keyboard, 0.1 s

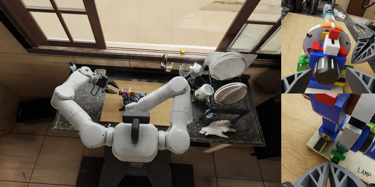R -85 1125 488, -20 82 53, 94 1 35, 0. L -170 1064 595, 87 41 -26, -17 -24 -96, 55. Camera 1209, 1 88 47, 100 -1 0

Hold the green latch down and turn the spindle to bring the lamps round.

L> a1 f1 k1 z5
